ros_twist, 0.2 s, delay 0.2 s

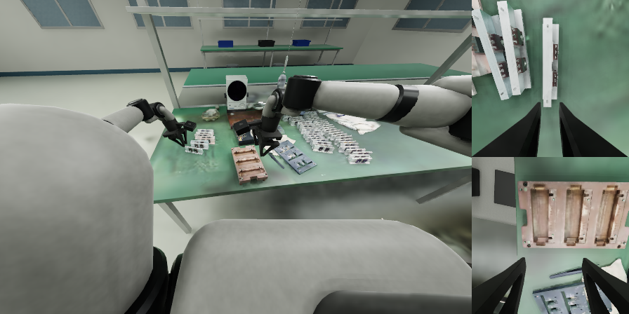R 426 -32 147, -2 14 -99, 98 21 1, 59. L 567 316 50, -6 -25 -97, -98 21 0, 19. Base. Camera 62 59 475, 70 0 -72, 0 -100 0

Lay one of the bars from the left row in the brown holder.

right_twist: {linear: {x: 0.000, y: 0.000, z: 0.000}, angular: {x: 0.00, y: 0.00, z: 0.00}}
right_gripper: {position: 0.060}
left_twist: {linear: {x: 0.006, y: -0.010, z: -0.004}, angular: {x: -0.02, y: -0.01, z: 0.00}}
left_gripper: {position: 0.019}
cmd_vel: {linear: {x: 0.000, y: 0.000}, angular: {z: 0.00}}
